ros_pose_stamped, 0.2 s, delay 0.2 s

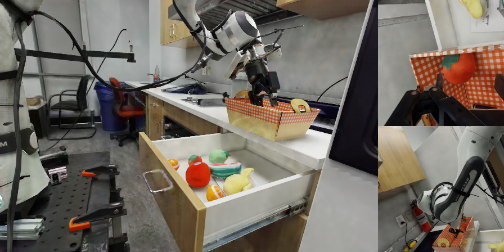R 688 -14 288, -2 -57 -82, 18 81 -56, 69. Camera 220 -471 388, 37 89 -27, 93 -37 5
pose: {position: {x: 0.6879, y: -0.0137, z: 0.2880}, orientation: {x: 0.089, y: 0.951, z: -0.295, w: 0.019}}
gripper: {position: 0.0694}

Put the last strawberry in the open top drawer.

pose: {position: {x: 0.6897, y: -0.0254, z: 0.2762}, orientation: {x: 0.088, y: 0.951, z: -0.296, w: 0.016}}
gripper: {position: 0.0689}
